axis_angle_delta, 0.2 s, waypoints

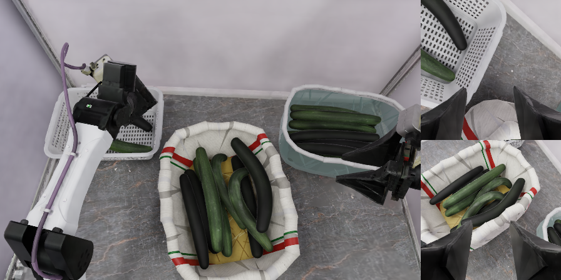R 280 -226 415, 42 85 -32, 89 -45 -2, 45. L 535 203 247, 73 9 -68, 46 -80 38, 55. Camera 70 20 888, 49 -1 -87, 0 -100 1

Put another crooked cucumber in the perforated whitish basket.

right position: 0.0 0.0 0.0; gripper: 4.5
left position: -3.0 -3.5 1.5; rotation: -0.84 0.12 -0.53 5.4; gripper: 5.0
